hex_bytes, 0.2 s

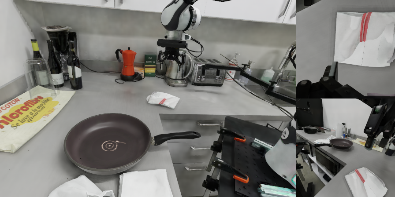R 143 266 878, 3 100 -1, -94 3 33, 89. Camera 470, 4 45 89, 100 -8 0

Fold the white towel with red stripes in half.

7FF80780F800800800009
